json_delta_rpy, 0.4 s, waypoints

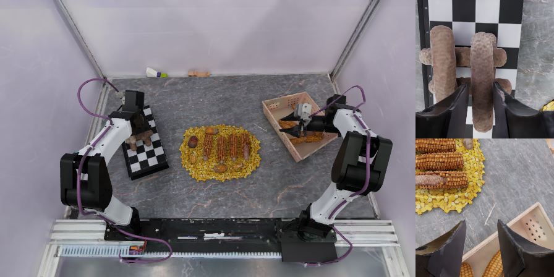R 362 -245 148, 28 91 -30, 93 -19 30, 37. L 373 306 116, 55 25 -79, 40 -92 -1, 25. Camera -153 0 959, 49 4 -87, 1 -100 -4

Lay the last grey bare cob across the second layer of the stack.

{"right": {"position": {"x": 0.1, "y": 0.0, "z": 0.2}, "rotation": {"roll": 0.0, "pitch": -0.1, "yaw": 0.0}}, "left": {"position": {"x": 5.1, "y": 3.2, "z": 7.8}, "rotation": {"roll": 0.0, "pitch": -2.6, "yaw": -0.5}, "grip": 0.10}}
